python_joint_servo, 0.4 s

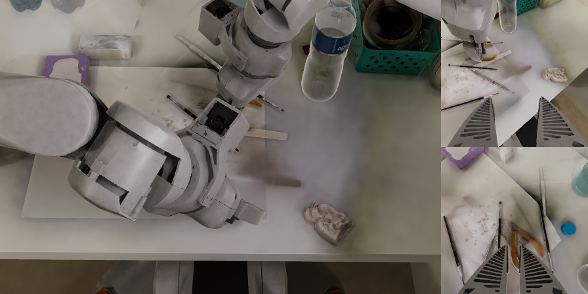R joints -2 -22 -92 -73 101 -68 -16, 574 -11 33, 17 18 -97, 70 -71 -1, 24. L joints -3 48 107 -139 -128 24 63, 393 -10 80, 37 -27 -89, -59 -81 0, 93. Camera 12 -2 792, 55 1 -84, 1 -100 0
right.servo_j([-0.028, -0.391, -1.607, -1.268, 1.759, -1.186, -0.279])
right.gripper.move(0.024)
left.servo_j([-0.053, 0.845, 1.864, -2.426, -2.236, 0.417, 1.098])
left.gripper.move(0.093)

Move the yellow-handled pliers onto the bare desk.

right.servo_j([-0.033, -0.363, -1.630, -1.234, 1.735, -1.154, -0.250])
right.gripper.move(0.022)
